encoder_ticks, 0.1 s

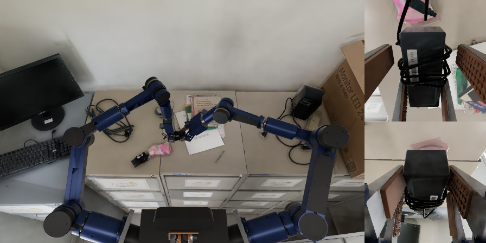R joints 22 55 -85 -50 -56 -28, 440 10 143, -1 57 -82, -100 -1 0, 43. L joints -25 73 -54 62 -91 34, 441 58 143, 0 -8 -100, 100 0 0, 65. Camera -91 -1 1134, 53 1 -85, 1 -100 -1
2302,2677,1084,1481,1408,1727,43,1760,2877,1434,2749,1007,2433,65

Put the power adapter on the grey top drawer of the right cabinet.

2299,2658,1071,1483,1405,1721,0,1752,2858,1421,2745,999,2430,66
